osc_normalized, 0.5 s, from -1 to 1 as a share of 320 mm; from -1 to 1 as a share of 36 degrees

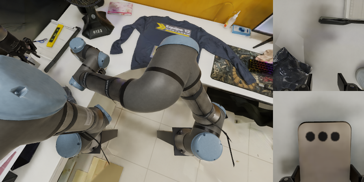R 453 299 10, 1 0 -100, -34 -94 0, 79. L 415 569 238, 0 0 -100, 94 -34 0, 46. Camera 73 1 759, 31 1 -95, 2 -100 -1

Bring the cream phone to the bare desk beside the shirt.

[0.000, 0.000, -0.001, 0.000, 0.000, 0.000, 0.11, 0.000, 0.000, 0.000, 0.000, 0.000, 0.000, -0.06]
